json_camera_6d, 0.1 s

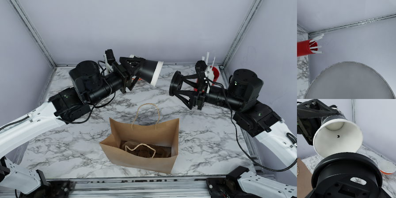R 109 -44 564, -88 -30 37, 47 -67 57, 72. L -29 -106 558, 76 -51 40, 17 -44 -88, 63. Camera 827, 1 -56 -83
{"right": {"position": [0.109, -0.044, 0.564], "rotation": [-0.080, -0.679, -0.730, 0.469, -0.672, 0.573], "gripper": 0.072}, "left": {"position": [-0.029, -0.106, 0.558], "rotation": [-0.627, -0.738, 0.250, 0.168, -0.442, -0.881], "gripper": 0.063}}

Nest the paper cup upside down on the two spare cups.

{"right": {"position": [0.112, -0.044, 0.640], "rotation": [-0.227, -0.848, -0.478, 0.627, -0.503, 0.595], "gripper": 0.069}, "left": {"position": [-0.077, -0.115, 0.629], "rotation": [-0.553, -0.830, -0.078, 0.513, -0.265, -0.817], "gripper": 0.062}}
